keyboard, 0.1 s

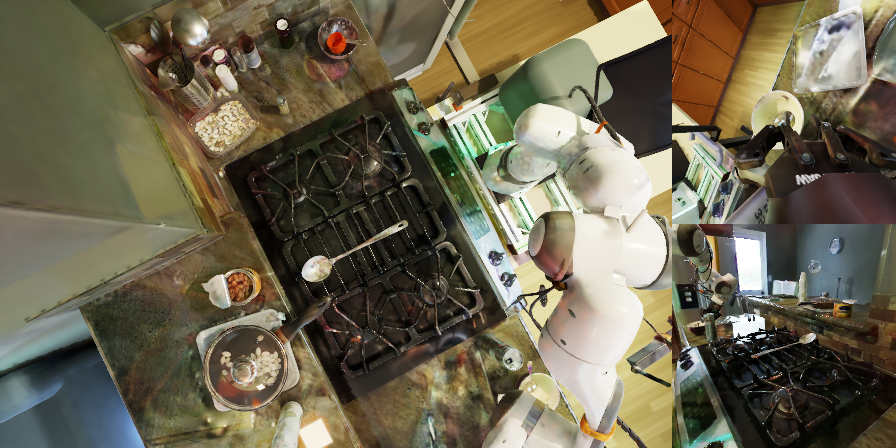R 523 990 -444, 60 80 -3, -58 40 -71, 40. Camera 1058, 0 100 6, 100 0 0

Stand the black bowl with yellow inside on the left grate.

> d1 f1
